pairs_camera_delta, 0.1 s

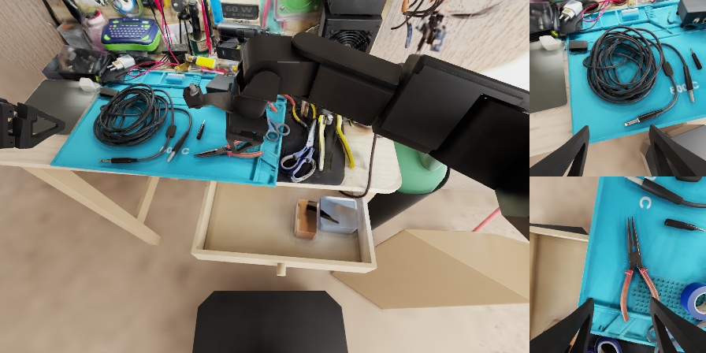R -58 -78 480, -32 48 81, -10 -87 48, 57. L -398 -99 424, 20 -19 96, 95 26 -14, 59. Base. Camera 464, 0 -50 -87

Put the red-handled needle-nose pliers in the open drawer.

R: position x=-29 y=-6 z=+16 rotation rx=-0.5 ry=-1.1 rz=-7.5 grip=+2 | L: position x=+0 y=+0 z=+0 rotation rx=+0.1 ry=+0.0 rz=+0.1 grip=+1 | base forward=+0 left=+0 turn_left=+0.1
